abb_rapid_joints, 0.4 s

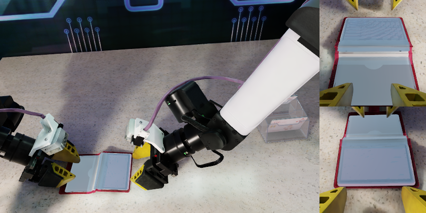R joints 43 108 41 22 -34 -29, 225 40 19, 3 81 -59, 100 -5 -2, 60. L joints 3 105 43 -35 53 99, 238 182 17, -5 -80 -60, -100 6 0, 43. Camera -125 -4 495, 75 -3 -66, -7 -100 -4
T_ROB_R: MoveAbsJ [43.2,107.7,40.5,21.8,-34.0,-29.2], vmax, fine, tool0;
T_ROB_R: g_MoveTo 60.5;
T_ROB_L: MoveAbsJ [2.6,104.7,42.8,-35.3,53.0,99.1], vmax, fine, tool0;
T_ROB_L: g_MoveTo 42.7;

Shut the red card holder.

T_ROB_R: MoveAbsJ [46.9,105.1,47.5,17.8,-32.3,-23.8], vmax, fine, tool0;
T_ROB_L: MoveAbsJ [2.6,106.3,42.5,-34.5,52.2,98.7], vmax, fine, tool0;
T_ROB_L: g_MoveTo 44.0;
